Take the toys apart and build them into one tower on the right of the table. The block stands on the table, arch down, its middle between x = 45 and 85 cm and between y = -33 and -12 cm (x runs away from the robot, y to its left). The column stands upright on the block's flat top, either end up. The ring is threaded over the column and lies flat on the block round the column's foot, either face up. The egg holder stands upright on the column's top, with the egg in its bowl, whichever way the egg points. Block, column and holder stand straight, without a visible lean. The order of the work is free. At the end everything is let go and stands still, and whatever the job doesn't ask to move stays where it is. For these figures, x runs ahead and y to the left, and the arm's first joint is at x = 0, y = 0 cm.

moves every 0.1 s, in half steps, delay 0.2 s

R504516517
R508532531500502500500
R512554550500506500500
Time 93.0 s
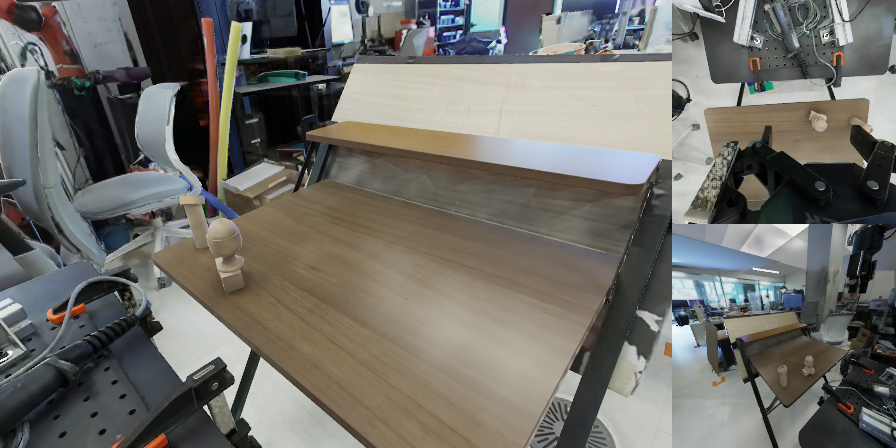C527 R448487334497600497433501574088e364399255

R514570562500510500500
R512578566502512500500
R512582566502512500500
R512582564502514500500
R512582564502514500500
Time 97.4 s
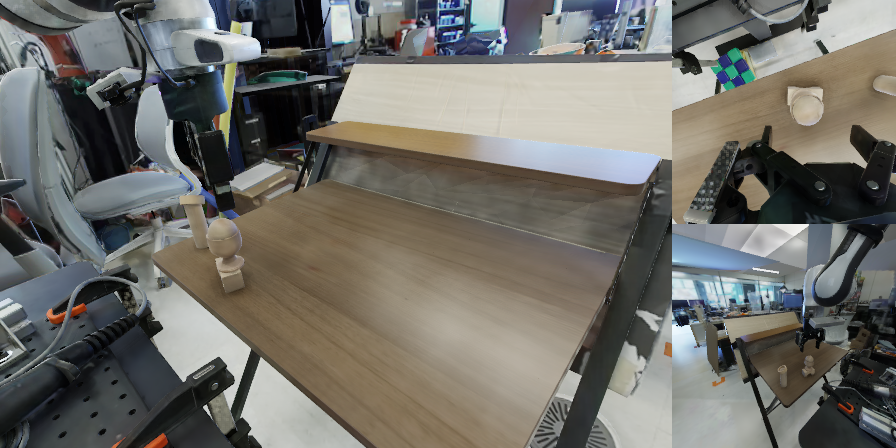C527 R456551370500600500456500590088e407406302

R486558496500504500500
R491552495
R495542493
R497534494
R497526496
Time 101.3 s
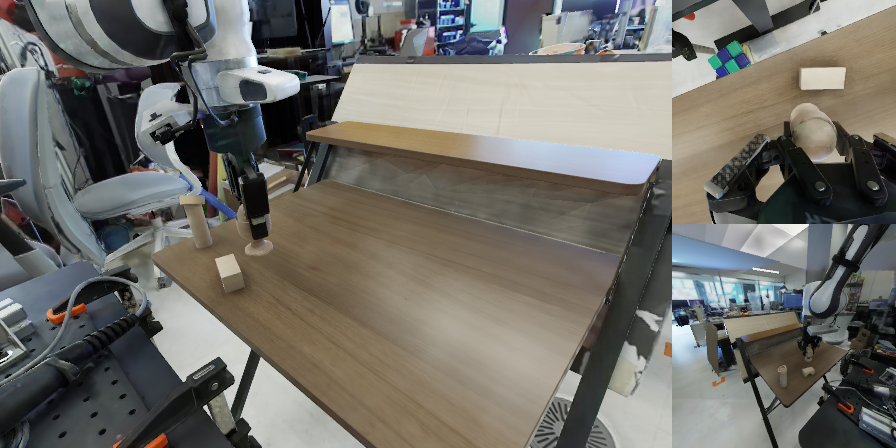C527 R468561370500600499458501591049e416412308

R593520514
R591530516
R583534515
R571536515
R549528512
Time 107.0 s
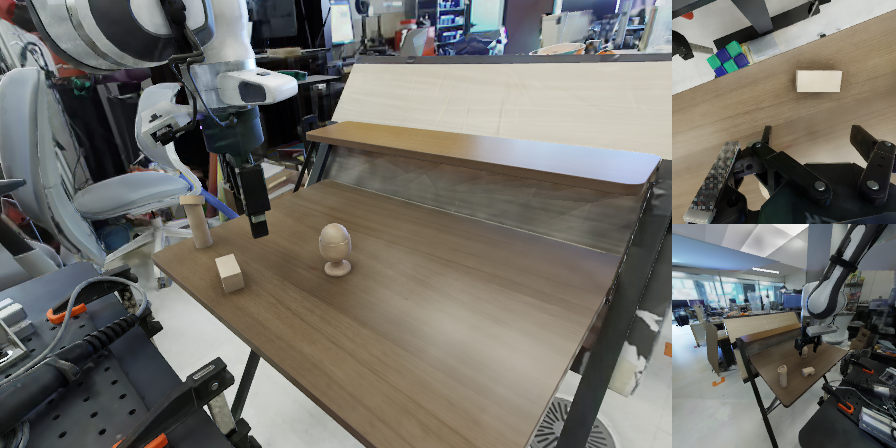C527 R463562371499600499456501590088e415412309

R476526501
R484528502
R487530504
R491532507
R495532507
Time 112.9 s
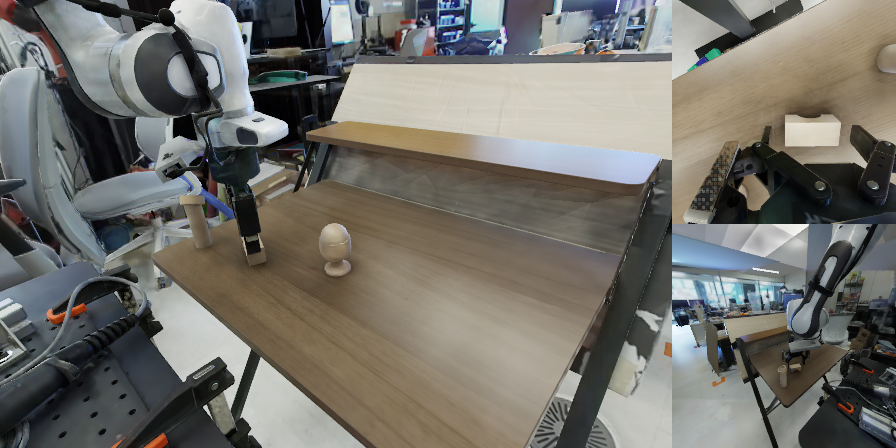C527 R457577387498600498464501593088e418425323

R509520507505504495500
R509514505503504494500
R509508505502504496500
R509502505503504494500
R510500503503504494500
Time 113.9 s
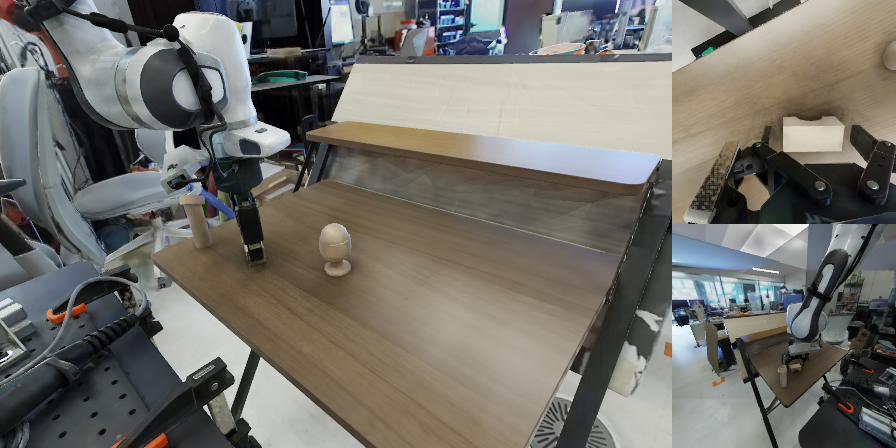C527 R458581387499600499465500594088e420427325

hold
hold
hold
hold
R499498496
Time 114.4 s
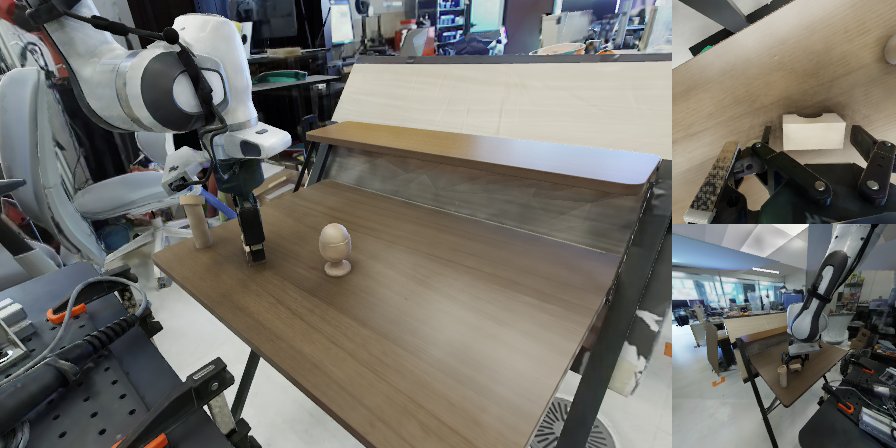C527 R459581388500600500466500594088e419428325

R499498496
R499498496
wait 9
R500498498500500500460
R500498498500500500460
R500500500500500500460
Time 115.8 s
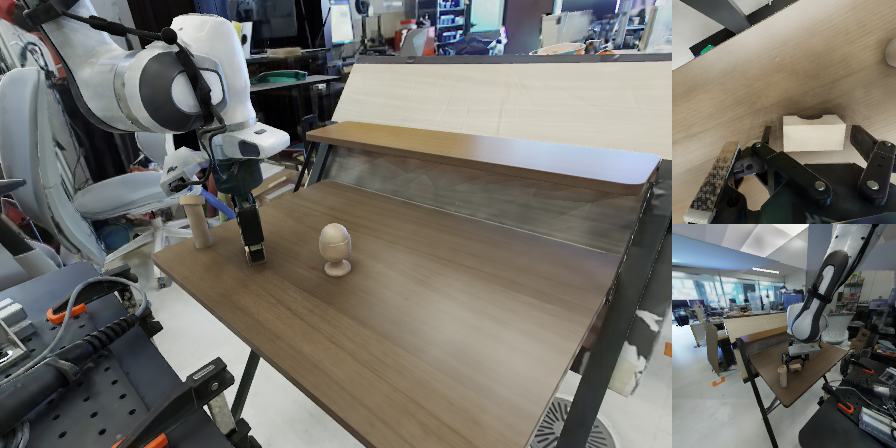C527 R458581387500600500466500594085e419427325

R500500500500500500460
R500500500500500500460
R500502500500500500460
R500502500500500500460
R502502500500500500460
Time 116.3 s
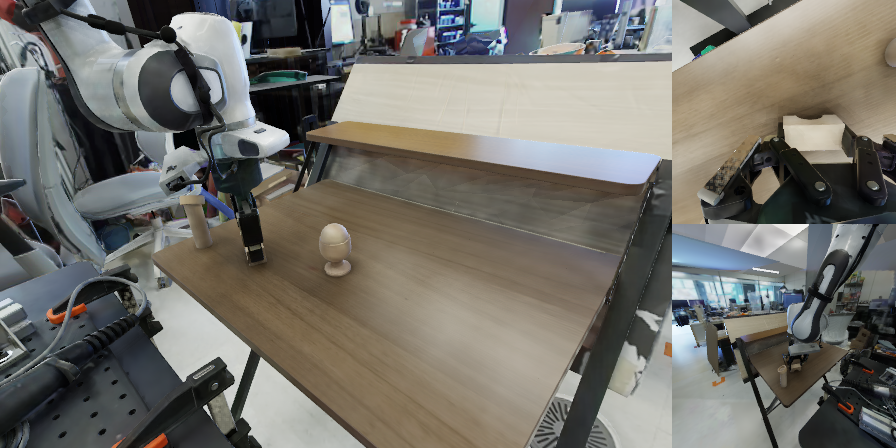C527 R458581387500600500466500594061e419427325

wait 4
R502484498
R502466496
R518460472
R531458448
R532464438498496502490
R538472424498494502490
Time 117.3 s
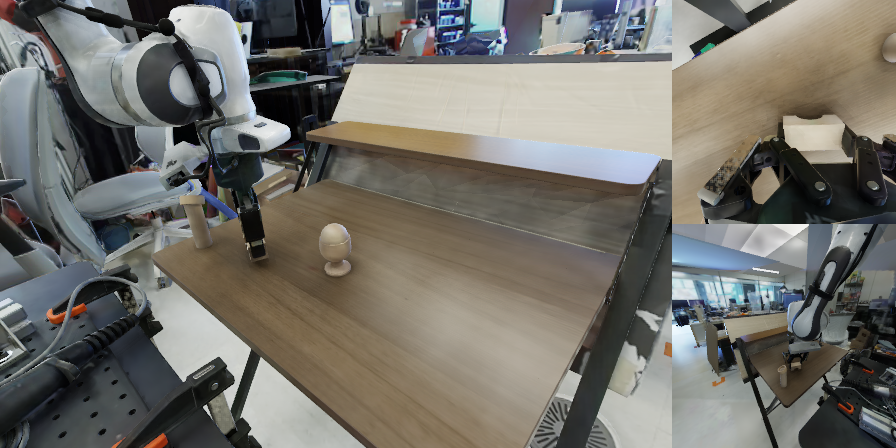C527 R461578386501600501467500594061e419425323

R541478419498492504490
R543482415499490504490
R530486437499490504490
R530488439502490502490
R532490440502490502490
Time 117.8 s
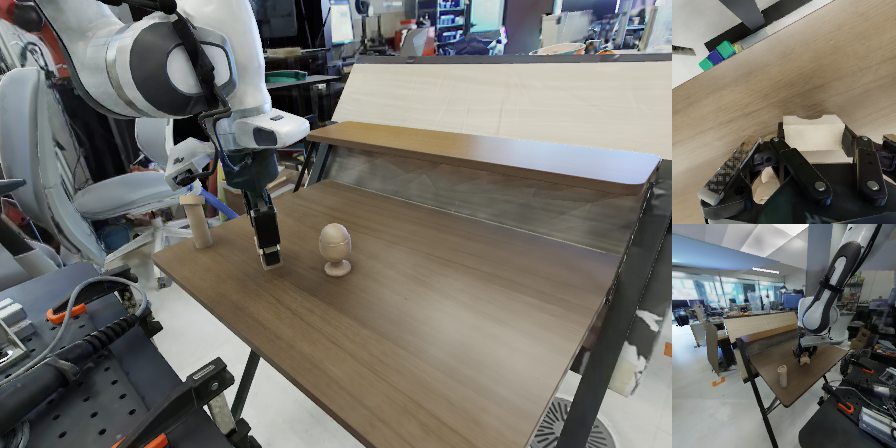C527 R469575373501600499466501594061e421421317

R537490430502490502490
R529490447502490502490
R533490444502490500490
R536492440502490500490
R541492431502490500490
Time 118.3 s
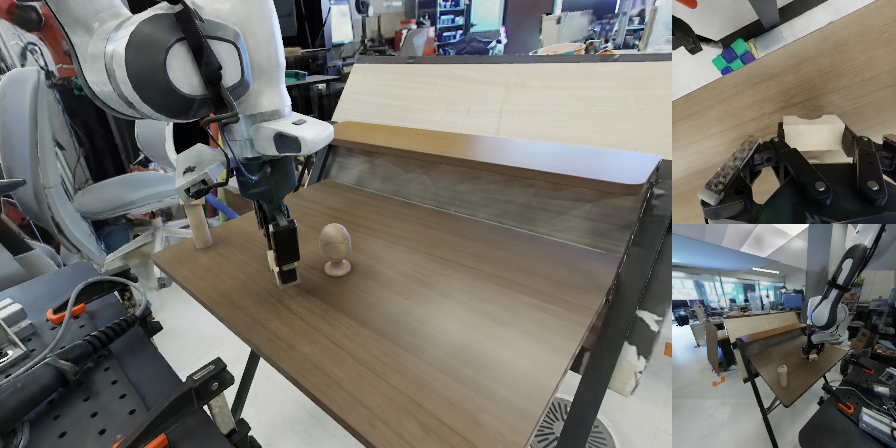C527 R477574360500600499463501593061e425419310

R533492446502490500490
R538494442502490500490
R540494441504490501490
R545496431504490501490
R533496448504492502490
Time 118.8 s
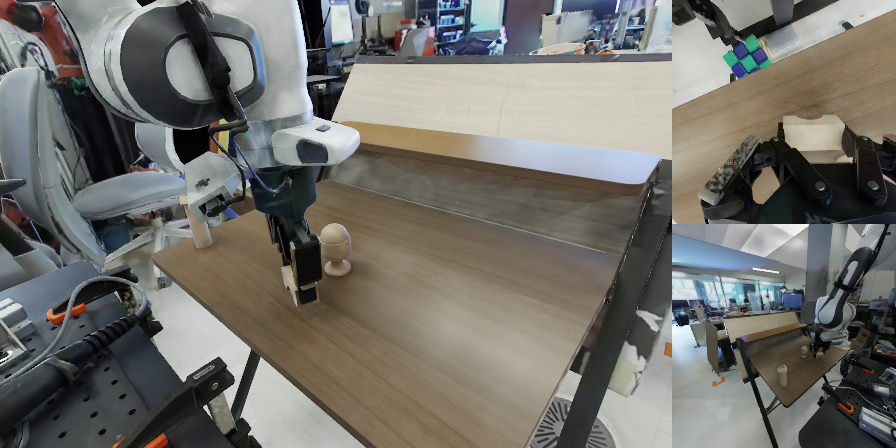C527 R484574348500600498460502592061e428419305

R533498448502492502490
R530500453504492502490
R530502457504492502490
R525504465504492501490
R521512475504492501490
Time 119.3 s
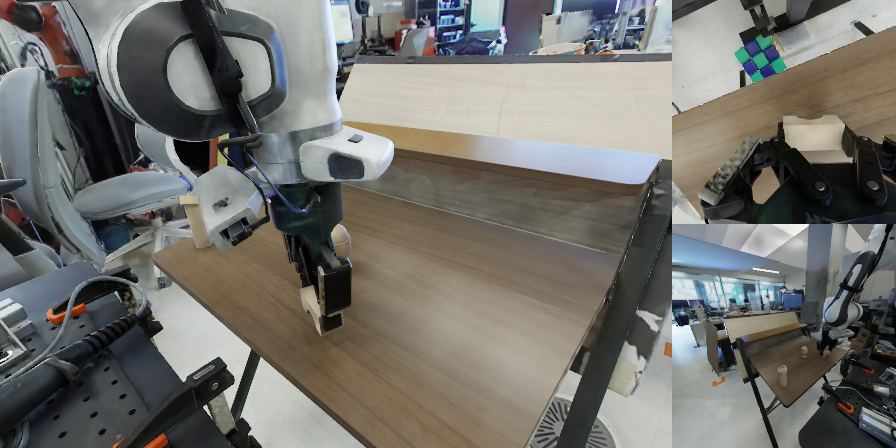C527 R491575337500600498459502591061e431419301

R516518484504494501490
R513524490504494502490
R511526493504494502490
R513524496504494502490
R514524504504494501490
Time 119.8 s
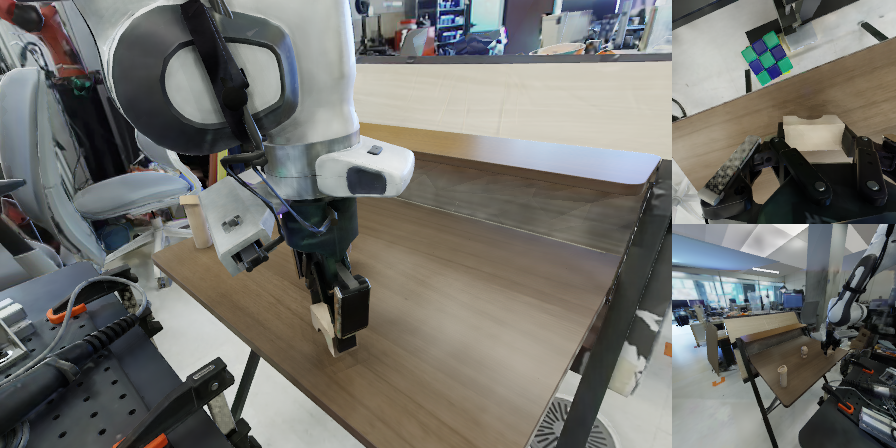C527 R494576330500600498457501590061e433420298

R513524508504494501490
R513526512
R513526512
R515522512
R515518512
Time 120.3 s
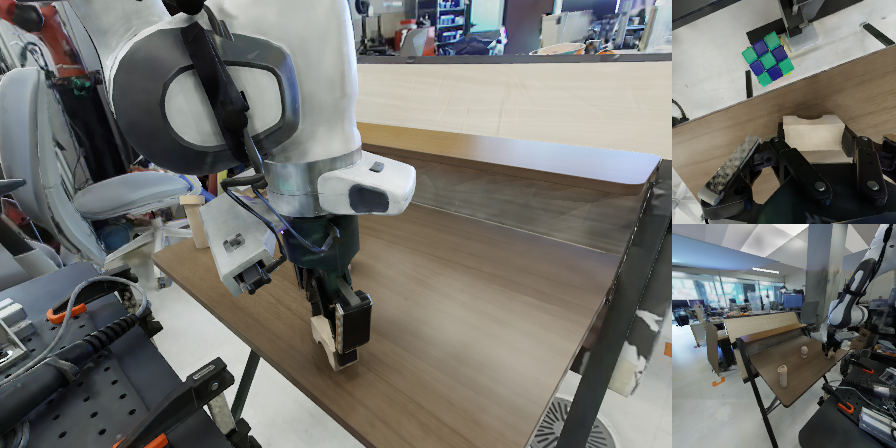C527 R493579329500600499457501590061e435421298

R515512512
R515510512
R513508510
R513508510
R511508509
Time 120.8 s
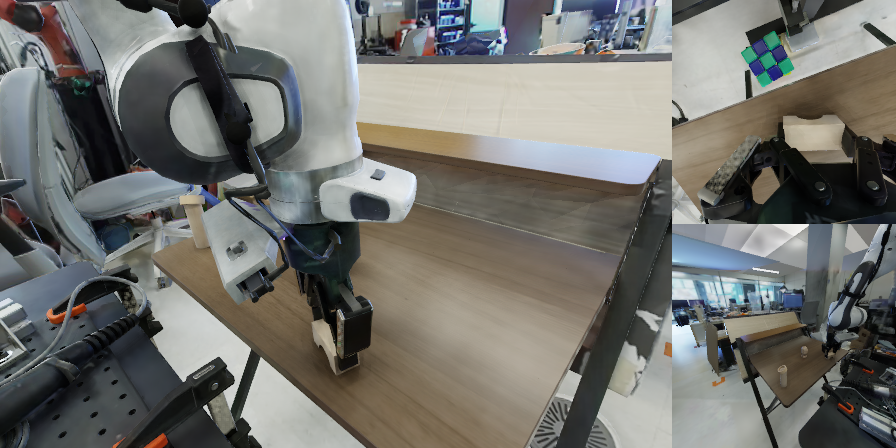C527 R494580329500600499456501590061e436422298

R507508507
R503506504
R500504502
R498504502
R498504502
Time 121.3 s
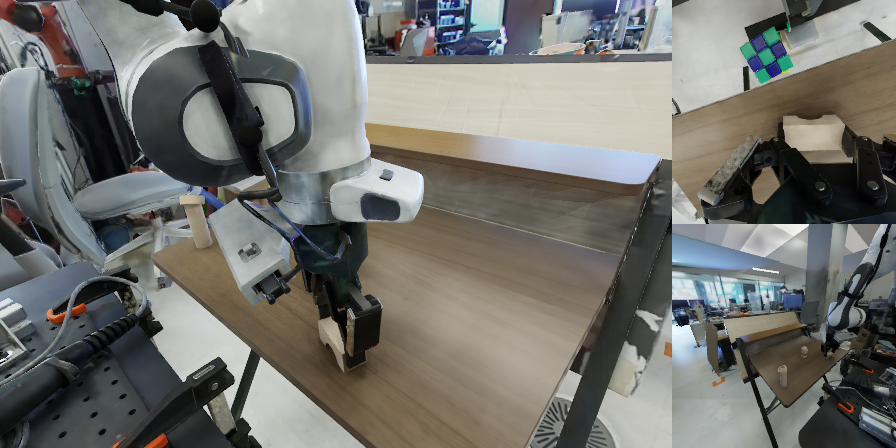C527 R495581330500600500455500589061e437423298

R498504502
R498504502500502502516
R498504502500502502516
R496504501500502502516
R496502501500502500511
R498498500
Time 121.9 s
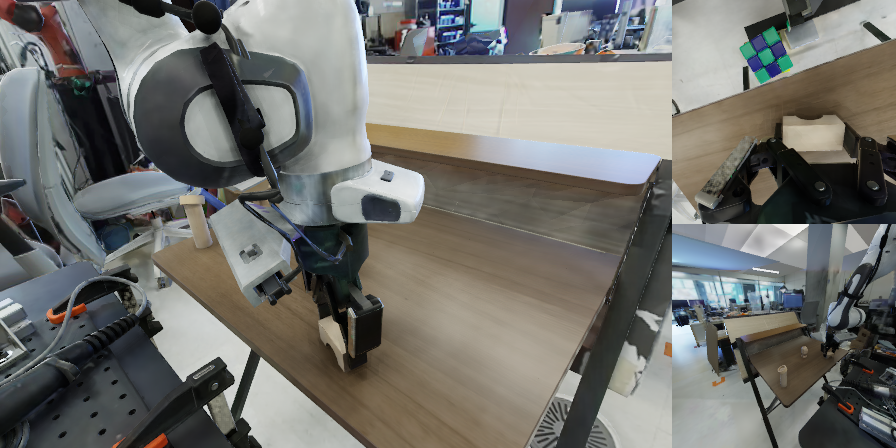C527 R495581330500600500455500589071e437424298

R500492500
R500492500
R500492500
R498492500
R498492500
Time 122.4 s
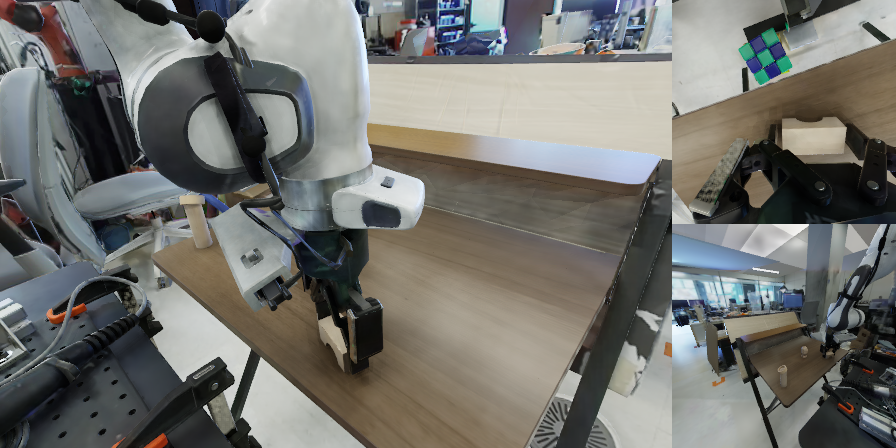C527 R495582331499600500455500589077e438424298

R498492500
R496494499
R494472497498500500511
R495450495498500502511
R486412502496500501508
R477382509492500503500
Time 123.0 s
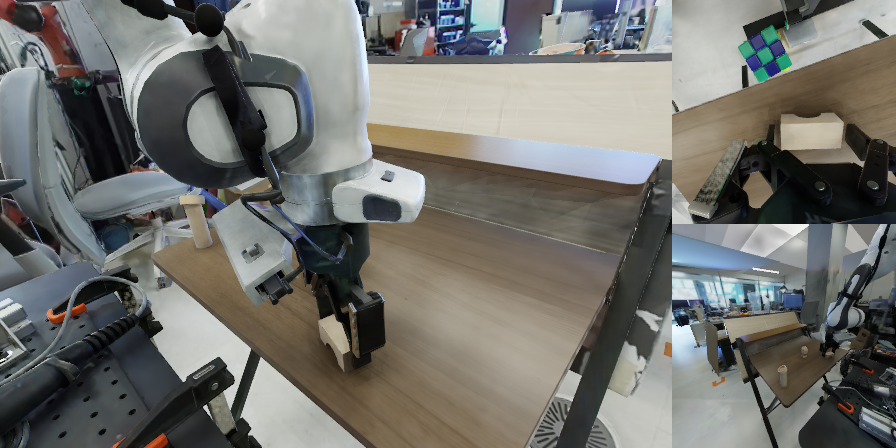C527 R496580332501600501455500589088e435422298

R451372534487500504483
R428374555485502504483
R419402562483502504486
R422430557482502502500
R432450544482502502500
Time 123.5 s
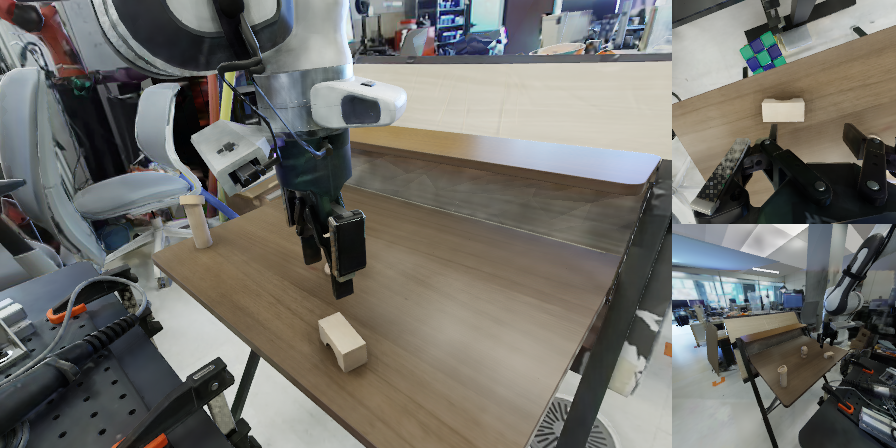C527 R491561340499600498454502589073e425413297

R457472519484502500500
R463478519482502500500
R462480525482502500500
R457476539480502499500
R469480534482502498500
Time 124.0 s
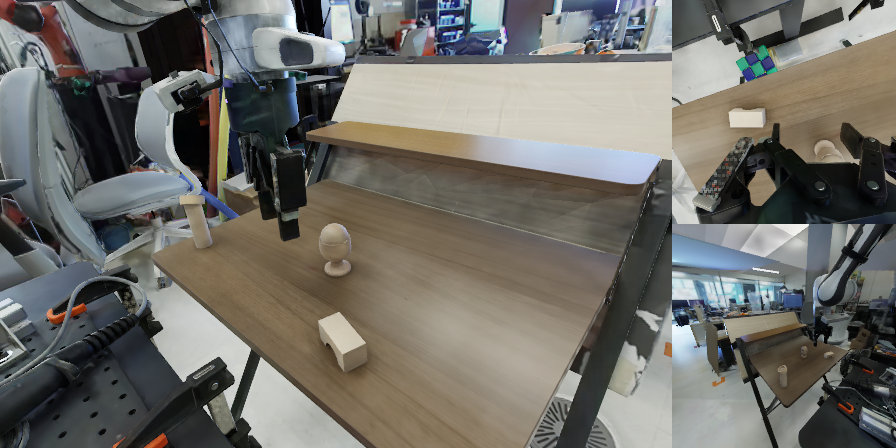C527 R477552352497600491454507589071e414408300

R468480542482502498500
R466482546482502498500
R461482553480502499500
R473488541482502498500
R474492547482502498500
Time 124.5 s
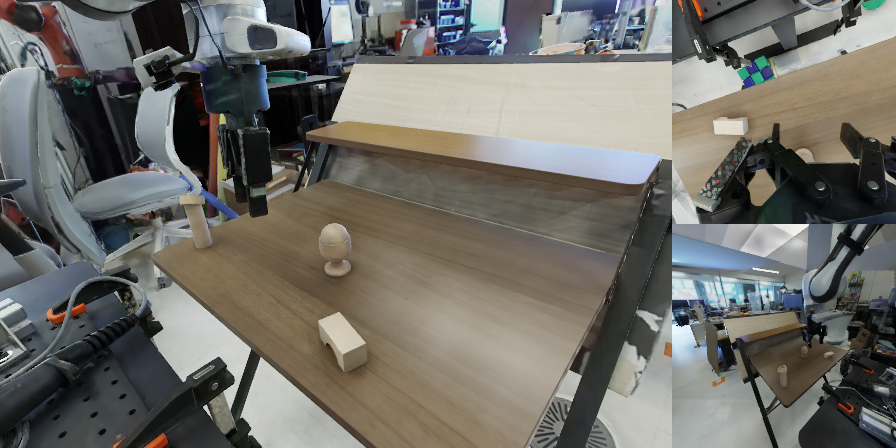C527 R468549361496599485454512588071e411407302

R471498551480502497500
R466500560478502497500
R478504550482502498500
R477508554482502496500
R477510554480502495500
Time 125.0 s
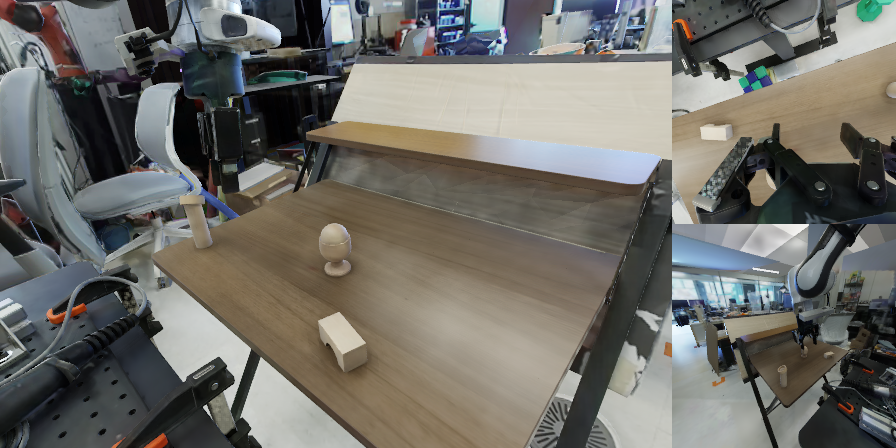C527 R456545373495597477454518587071e409409307

R470510561478502497500
R481510552482500496500
R479514556482500496500
R476516557482502496500
R470518565480502495500
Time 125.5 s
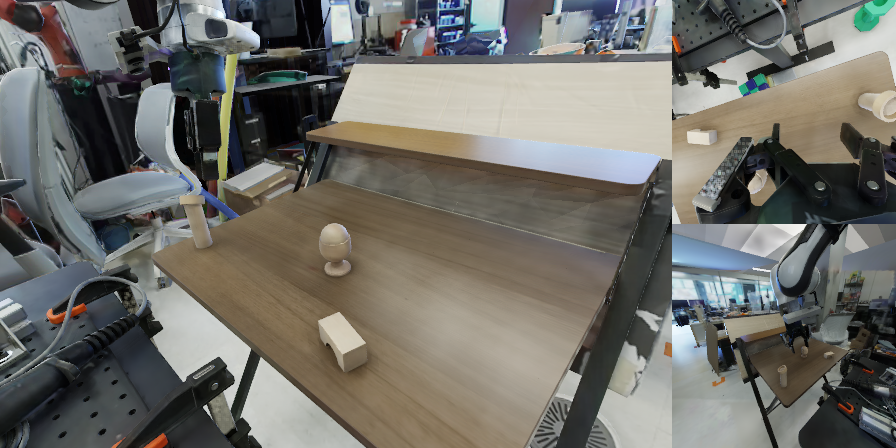C527 R448545382494596471453522586071e408412314

R481516554485502494500
R478522558485502494500
R481524554485502494500
R483526552485502494500
R486526549487502494500
